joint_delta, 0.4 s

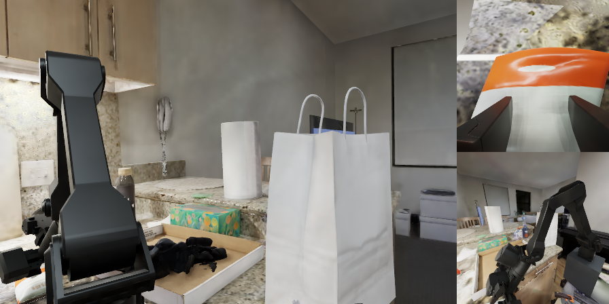R joints 70 128 55 26 -15 -14, 116 459 44, -2 71 -70, 100 2 -2, 36. Camera -152 -265 326, 81 59 -3, 59 -81 -2

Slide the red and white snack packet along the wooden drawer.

R495494479505497494501
